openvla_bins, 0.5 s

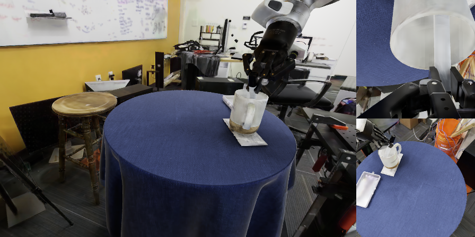R 197 -81 456, -45 89 -1, 70 35 -62, 17. Camera 269, 5 -89 -45

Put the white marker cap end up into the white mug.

128 131 130 128 128 128 0
